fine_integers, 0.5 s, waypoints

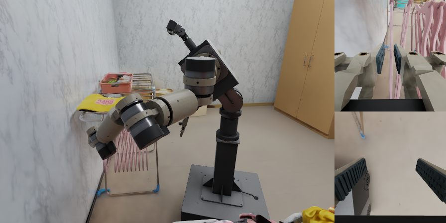R 371 -425 -267, 23 -2 -97, 2 -100 2, 76. L 650 366 23, 39 -68 -62, -87 -49 0, 16. Base. Head 14 65. Camera 113 1164 534, 22 -91 -34, -97 -24 0
37100,-42494,-26678,31006,339,3665,7560,65002,36634,2251,21548,-12565,10405,1599,0,0,0,2444,11344

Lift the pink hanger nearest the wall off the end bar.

37102,-42496,-26679,31003,330,3665,7560,66268,34062,-664,21544,-12573,10387,1544,0,0,-12,2428,11337
